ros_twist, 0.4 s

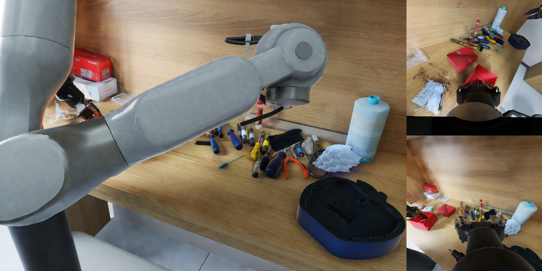R 292 -436 209, 74 34 -58, 41 -91 -2, 89. L 244 -44 46, 25 -59 -77, -72 -65 26, 8. Camera -392 -636 541, 77 38 -51, 44 -90 0

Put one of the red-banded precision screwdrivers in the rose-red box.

right_twist: {linear: {x: 0.000, y: 0.000, z: 0.000}, angular: {x: 0.00, y: 0.00, z: 0.00}}
right_gripper: {position: 0.089}
left_twist: {linear: {x: 0.003, y: -0.005, z: -0.041}, angular: {x: 0.24, y: 0.23, z: 0.03}}
left_gripper: {position: 0.000}
